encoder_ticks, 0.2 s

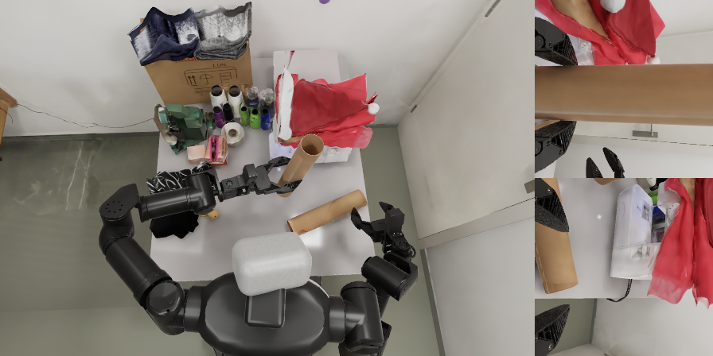R joints 19 -7 -28 -154 18 70 60, 376 -338 184, 79 22 -58, 27 -96 1, 92. L joints 107 129 82 -114 65 -7 0, 457 -81 260, 37 -91 -16, -93 -37 -3, 68. Camera 42 -3 1337, 33 2 -94, 7 -100 0
2263,1966,1726,301,2253,2847,2735,92,3266,3514,2980,755,2791,1971,2048,68

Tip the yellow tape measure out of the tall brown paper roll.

2263,1966,1726,301,2253,2847,2735,92,3374,3626,2985,912,2733,1834,2177,28
